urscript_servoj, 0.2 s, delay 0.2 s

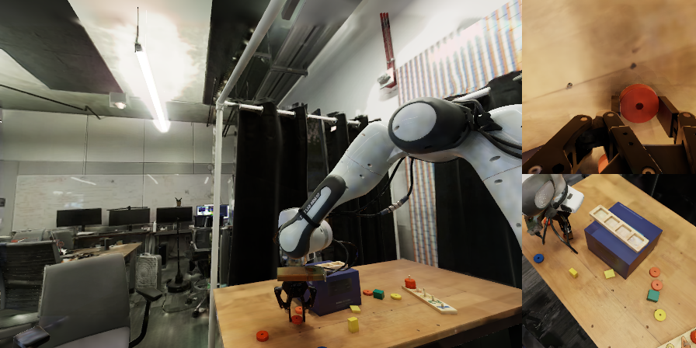R joints 1 17 12 -121 -7 138 44, 564 130 26, 0 0 -100, 46 89 0, 36. Camera -67 520 395, 90 -41 14, -41 -91 -4
servoj([0.0211, 0.3024, 0.2103, -2.1135, -0.1140, 2.4161, 0.7682])
rq_move(146)

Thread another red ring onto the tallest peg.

servoj([-0.0473, 0.0334, 0.1972, -2.2806, -0.0250, 2.3221, 0.6147])
rq_move(255)
